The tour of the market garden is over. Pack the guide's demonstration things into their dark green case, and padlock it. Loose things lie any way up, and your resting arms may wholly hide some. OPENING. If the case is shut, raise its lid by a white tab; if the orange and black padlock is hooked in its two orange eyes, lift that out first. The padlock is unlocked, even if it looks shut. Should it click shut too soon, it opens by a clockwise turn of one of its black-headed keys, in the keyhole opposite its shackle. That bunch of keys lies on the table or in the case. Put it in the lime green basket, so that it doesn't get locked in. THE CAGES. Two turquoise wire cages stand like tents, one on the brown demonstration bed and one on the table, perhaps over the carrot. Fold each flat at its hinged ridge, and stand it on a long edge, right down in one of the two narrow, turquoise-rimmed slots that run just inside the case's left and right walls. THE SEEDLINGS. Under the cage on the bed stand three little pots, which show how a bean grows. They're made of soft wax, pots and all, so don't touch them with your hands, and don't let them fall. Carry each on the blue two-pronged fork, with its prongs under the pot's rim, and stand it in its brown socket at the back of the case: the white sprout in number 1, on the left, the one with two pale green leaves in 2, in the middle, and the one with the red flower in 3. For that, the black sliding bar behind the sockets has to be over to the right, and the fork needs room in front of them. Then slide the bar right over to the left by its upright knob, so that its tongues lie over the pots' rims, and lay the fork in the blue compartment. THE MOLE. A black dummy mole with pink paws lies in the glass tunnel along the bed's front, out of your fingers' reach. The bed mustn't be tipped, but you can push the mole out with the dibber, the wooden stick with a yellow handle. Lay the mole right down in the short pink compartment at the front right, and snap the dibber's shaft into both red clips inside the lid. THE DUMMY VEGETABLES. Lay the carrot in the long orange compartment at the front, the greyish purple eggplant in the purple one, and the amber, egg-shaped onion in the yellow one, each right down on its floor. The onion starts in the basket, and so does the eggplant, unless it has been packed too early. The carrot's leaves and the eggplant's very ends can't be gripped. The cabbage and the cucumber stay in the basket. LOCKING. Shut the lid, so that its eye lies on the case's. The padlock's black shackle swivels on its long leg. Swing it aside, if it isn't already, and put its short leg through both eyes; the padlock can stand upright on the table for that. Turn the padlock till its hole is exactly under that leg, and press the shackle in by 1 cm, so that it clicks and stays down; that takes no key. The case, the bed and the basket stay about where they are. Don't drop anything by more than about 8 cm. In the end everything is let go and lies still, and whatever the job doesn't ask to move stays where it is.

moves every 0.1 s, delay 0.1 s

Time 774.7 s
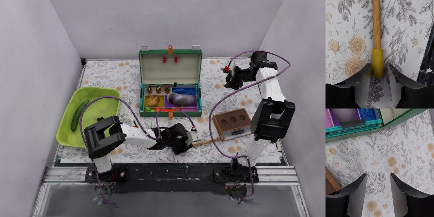C559 R573698403435564541527470591038 L524741332567573514522499403030

L502500502
L502499502
hold
hold
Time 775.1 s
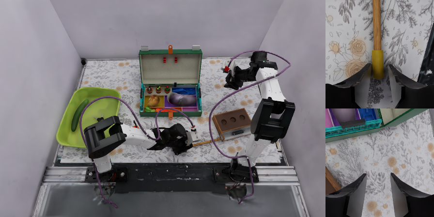C559 R573698403435564541527470591038 L524740332568571515522499402030

hold
hold
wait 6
L500501500500500501470
L500501500500500501470
